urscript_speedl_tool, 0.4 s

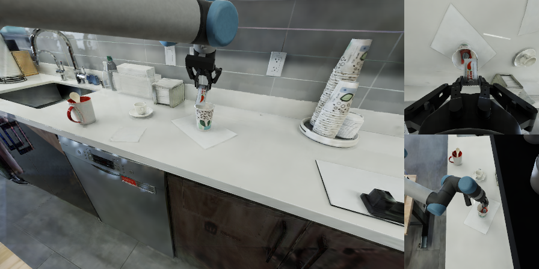R 11 184 673, 0 91 42, -98 -9 20, 39. Camera 385, 2 53 85, 100 -3 0

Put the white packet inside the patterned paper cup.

speedl(in_tool([0.036, -0.018, 0.036, 0.04, -0.29, -0.12]), a=5)
rq_move(255)
